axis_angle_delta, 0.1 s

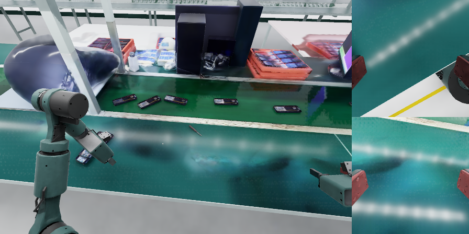R 562 -474 139, 76 -9 -64, -1 -99 13, 79. L 625 249 119, 15 -12 -98, -62 -79 0, 79. Base. Camera 301 -2 620, 72 1 -69, 1 -100 0

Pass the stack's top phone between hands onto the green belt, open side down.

right position: 0.0 0.0 0.0; gripper: 7.8
left position: 0.0 0.0 0.0; gripper: 7.8
base: 0.8 -0.5 0.7
